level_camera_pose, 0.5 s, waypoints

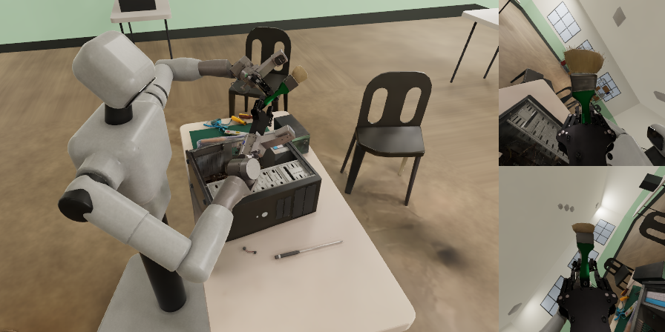R 51 552 983, 28 -38 88, 53 83 19, 47. L 76 534 1008, 41 -5 -91, -53 -83 -19, 25. Camera 959, -1 64 77, 100 1 0
R513638496528462588553583519047 L519634502541495409447417481025

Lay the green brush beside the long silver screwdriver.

R513638496528462588553583519000 L519633502540495409447417481000
